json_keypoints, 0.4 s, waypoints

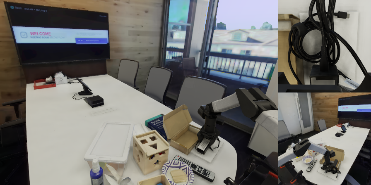R 459 -195 35, 3 -19 -98, -98 -18 1, 51. Camera 88 558 640, 77 -53 -35, -56 -83 2
{"arm": {"points": [455.4, -171.8, 152.8, 493.5, -188.5, 34.8, 423.6, -201.3, 35.4]}}

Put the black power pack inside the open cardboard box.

{"arm": {"points": [456.5, -171.8, 155.8, 469.5, -193.4, 38.1, 449.9, -197.3, 38.4]}}
